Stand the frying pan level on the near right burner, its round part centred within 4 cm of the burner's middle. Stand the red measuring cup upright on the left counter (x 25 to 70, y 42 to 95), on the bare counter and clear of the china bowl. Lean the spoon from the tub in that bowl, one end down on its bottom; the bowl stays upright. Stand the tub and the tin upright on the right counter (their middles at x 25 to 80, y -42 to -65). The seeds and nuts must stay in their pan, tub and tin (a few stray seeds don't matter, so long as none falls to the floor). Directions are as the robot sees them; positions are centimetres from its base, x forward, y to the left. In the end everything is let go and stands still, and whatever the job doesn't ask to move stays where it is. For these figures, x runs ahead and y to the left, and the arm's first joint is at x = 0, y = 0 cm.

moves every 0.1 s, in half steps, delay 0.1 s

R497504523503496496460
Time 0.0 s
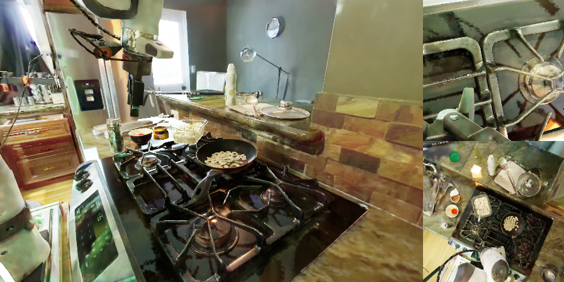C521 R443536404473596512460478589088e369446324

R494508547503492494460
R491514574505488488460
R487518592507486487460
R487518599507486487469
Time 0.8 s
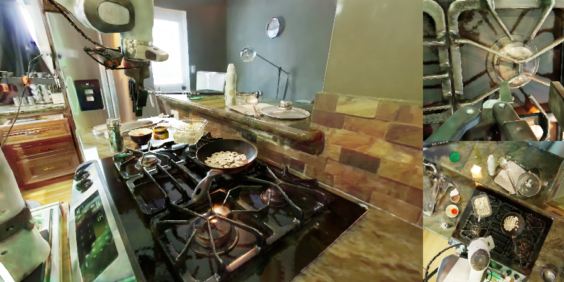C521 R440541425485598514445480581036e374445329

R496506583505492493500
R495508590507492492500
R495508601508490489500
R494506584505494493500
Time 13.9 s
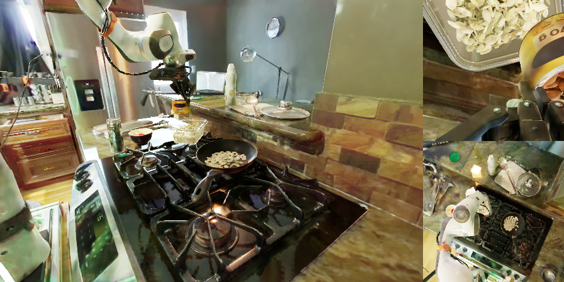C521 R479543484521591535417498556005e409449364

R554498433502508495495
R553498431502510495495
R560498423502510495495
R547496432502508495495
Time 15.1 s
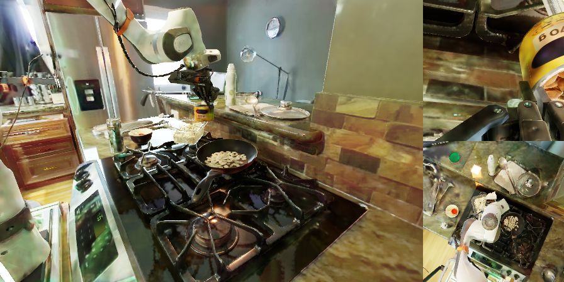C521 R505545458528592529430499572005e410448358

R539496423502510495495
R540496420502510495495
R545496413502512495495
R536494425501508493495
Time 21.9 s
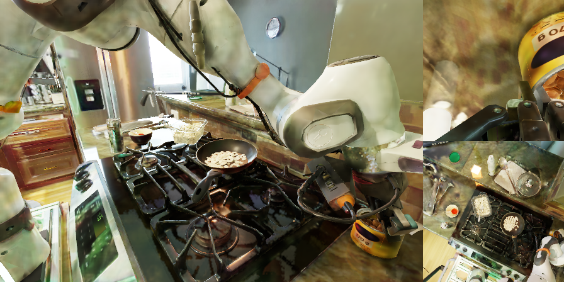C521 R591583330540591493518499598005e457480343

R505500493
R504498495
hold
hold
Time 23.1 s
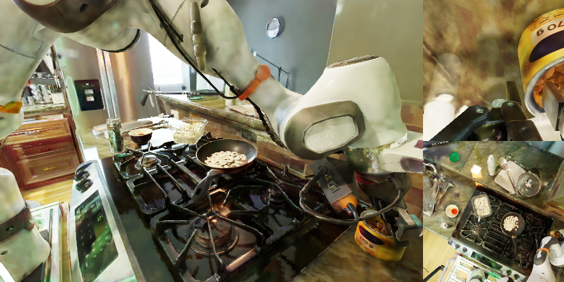C521 R592582329542591492519500598025e457481343

R496504500
R496504500
R496504500
R496502500
R496502500
hold
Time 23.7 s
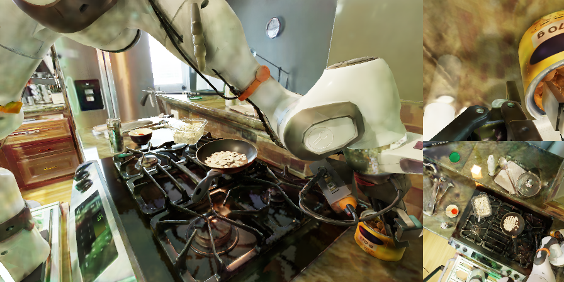C521 R592583329542591492519500598025e457481343

R494476501
R492452502
R481428506498496501500
R469408510497492504500
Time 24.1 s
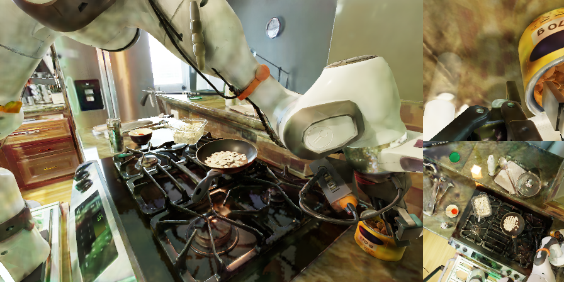C521 R593580329543590492518500598025e456479343

R434396526493480508500
R404390538489468513500
R378394552484456516500
R361398562482450517500
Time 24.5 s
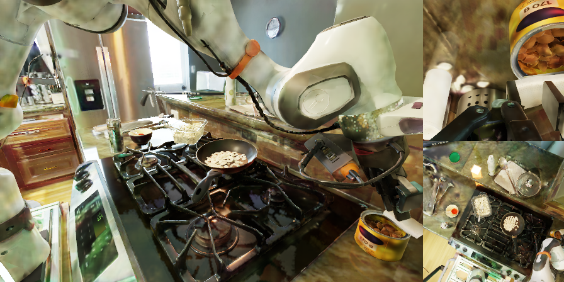C521 R588567332543590492509504599025e450471344

R384430547487462514540
R390452546489466513540
R396468544491466512540
R397474549489464513540
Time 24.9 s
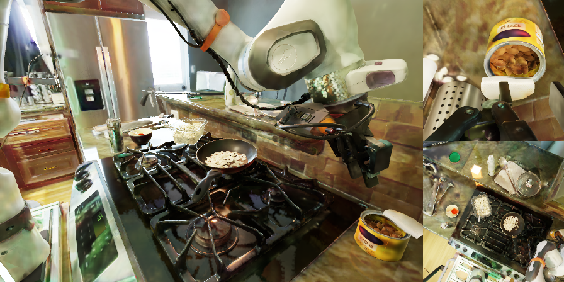C521 R574556341541591493489512599044e437459345

R415478541492472511540
R414474544491472509535
R411474545490468510526
R403474552488466511517
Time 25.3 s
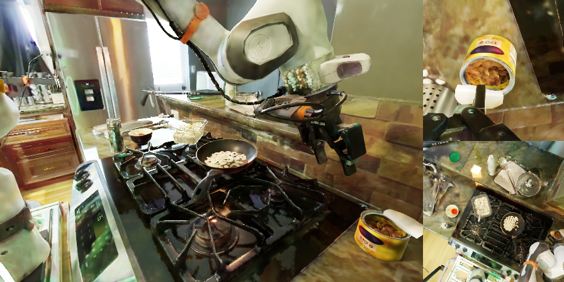C521 R565553348540592494476517596079e429454345

R416476543490472510509
R415474545490472510500
R413472545490470510500
R407472550487466510500
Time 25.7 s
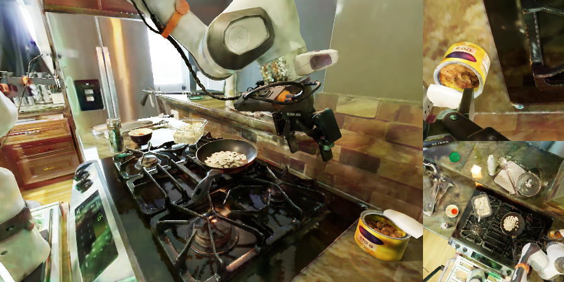C521 R555551356538592494463521591087e422450345

R420474538491472508500
R417474540491472508500
R413474542489470509500
R407472547487466510500
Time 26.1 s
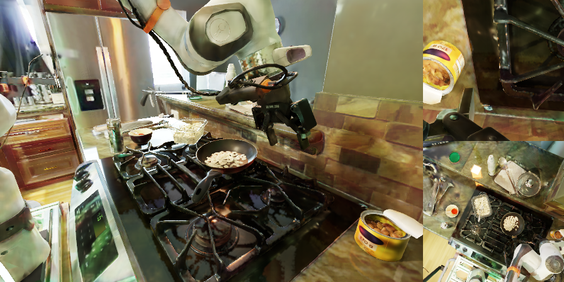C521 R546549363537593495451524584087e414447344

R420476538490472510500
R420474538489472509500
R419472539489470509500
R413472545487466510500
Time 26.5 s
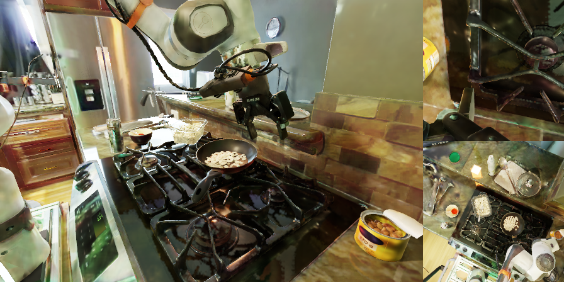C521 R536546371535594495440526576087e407445343

R424474536489472509500
R422474537489472509500
R420474538488470507500
R414472544486468508500
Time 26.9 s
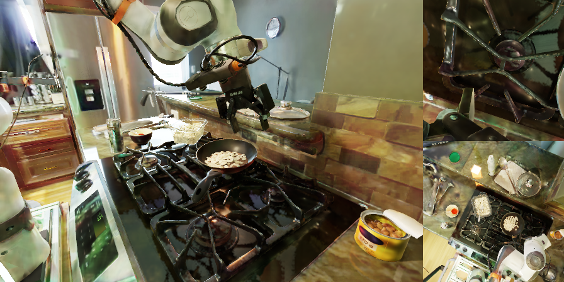C521 R528544378533594495431528567087e401444343

R426476532488472507500
R425474533488472507500
R421472535488470507500
R416472543486468508500
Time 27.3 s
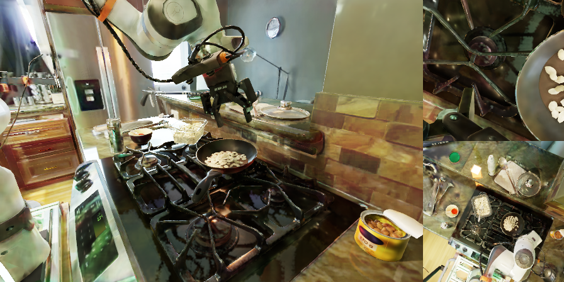C521 R517542386532595494422530555087e394443341

R429474533489472509500
R431474532488474507500
R435476527488474507500
R437478526488476507500
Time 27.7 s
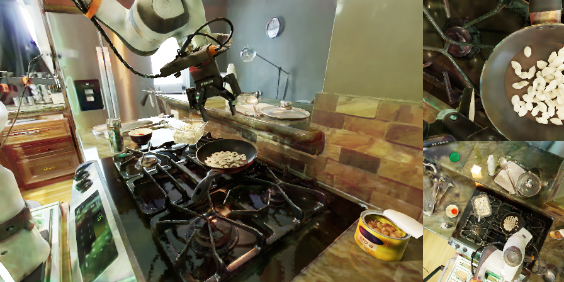C521 R508540393531595494415530543087e390443340

R442478523491478508500
R450480517492480507500
R463482507494484506500
R468484504494486506500
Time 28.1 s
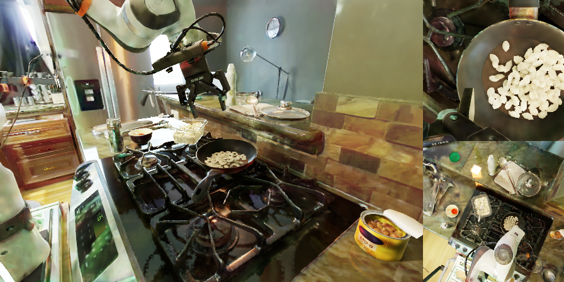C521 R502538398530595493411531535087e387443339

R470486503494488506500
R469486506494488506500
R469486506496488505500
R469486506496490505500
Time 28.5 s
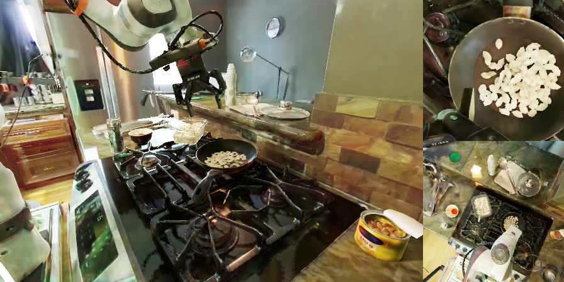C521 R499537399530595493410531531087e386443339

R471486505496490505500
R472486504496490505500
R477488499496492505500
R482488496496494505500
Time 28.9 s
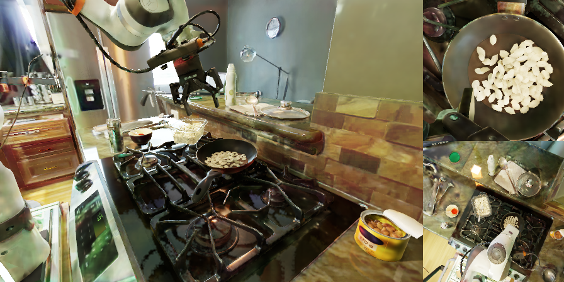C521 R497537401530595493409531528087e385443338

R483488494496494505500
R485488494497494504500
R485488494497494504500
R488490495
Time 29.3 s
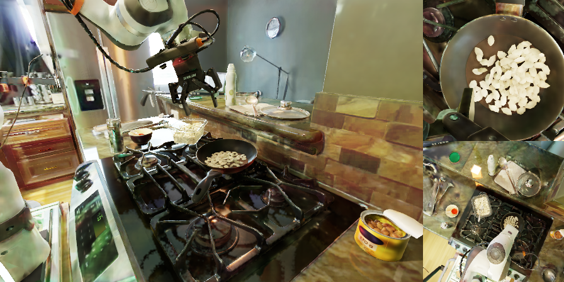C521 R497536400529595492408531526087e384443338

R490492499
R494498501
R497502502
R499504503
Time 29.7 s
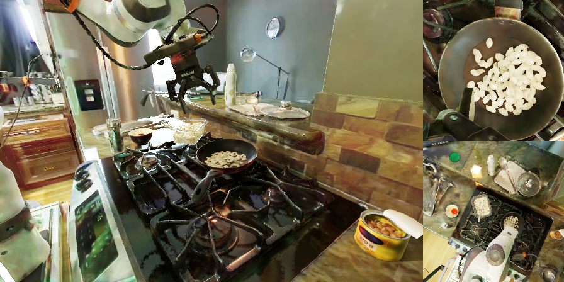C521 R495535400529595492408530525087e383443337

R501504502
hold
hold
hold
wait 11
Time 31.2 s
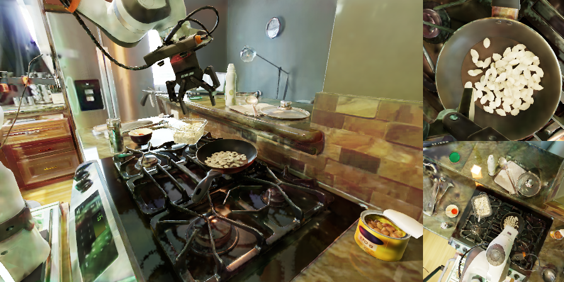C521 R495536400528596492408529525087e383443337

hold
R497518511501500493460
R492540518500498488460
R485566527500496479460
R479582528497496474460
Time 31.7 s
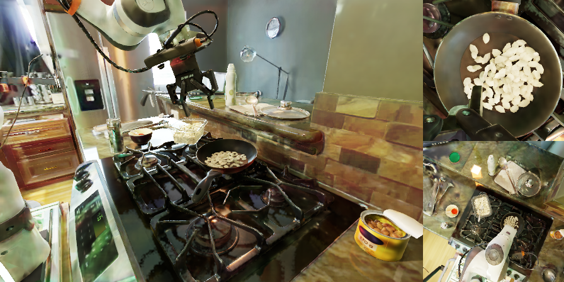C521 R495539403532595493408532523066e383443338

R474588528498496471460
R474588528498496471466
R474588528499496470476
R477586529501496469484
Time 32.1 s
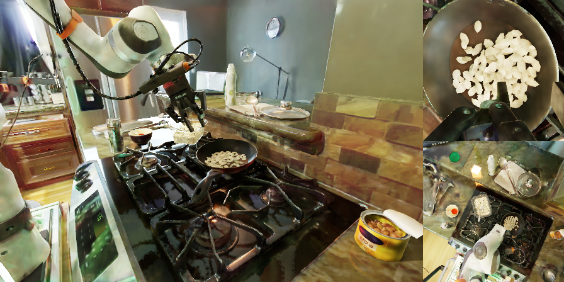C521 R491553408545589493413545519030e385443342

R481586527501496474494
R487586526503496477500
R499574519503498485500
R509562516503500489500
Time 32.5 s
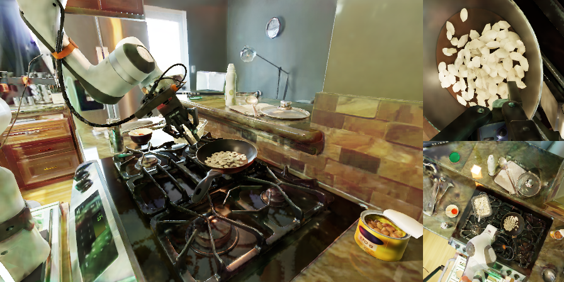C521 R489565412556583494419556516024e390443347

R519552510503502494500
R527544512504502495500
R532538512505500497500
R531538510
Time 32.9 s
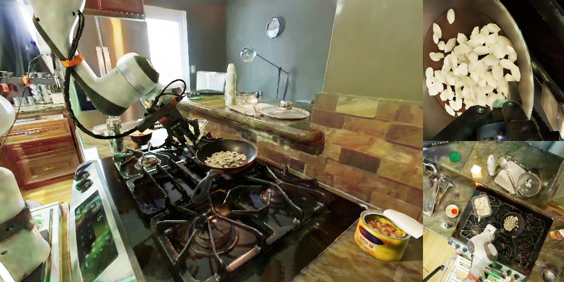C521 R491572411558581493420558516024e397444350

R522526511
R513516511
R507506512503500498476
R504500511505500497476
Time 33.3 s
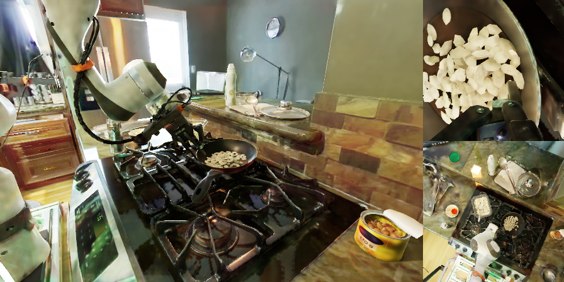C521 R494576411557582493420557516021e403445351

R502498508505500497479
R501498506503500498488
R504496503501500497494
R505488502500500496495
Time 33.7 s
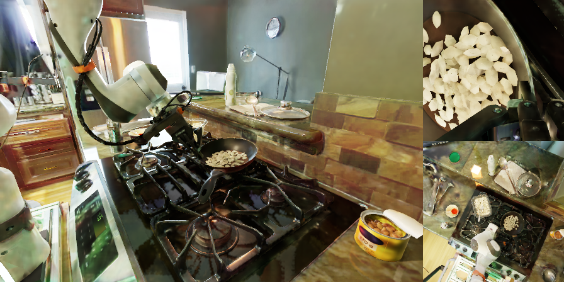C521 R493577412557582495420557517005e404445352

R507486501500500496495
R507486501500500496495
R506488499
R503490498
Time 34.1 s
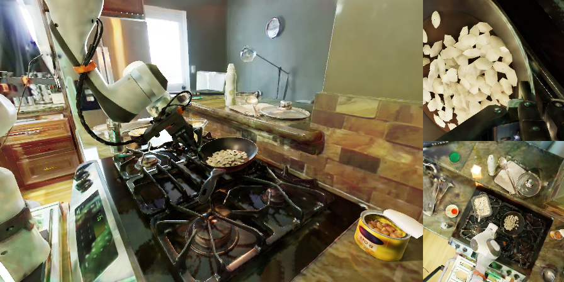C521 R494576413558582495420558517005e404445352

R501492497
R500494496
R500478496
R500464496
R497446495496500505495
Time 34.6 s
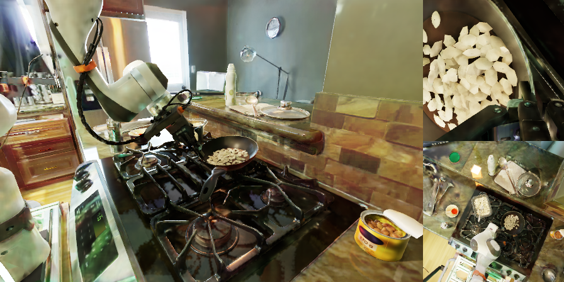C521 R495575413559581496421558518005e402445351

R493436492491498509495
R491436491488496511495
R487438489486496512495
R487460489488496511495
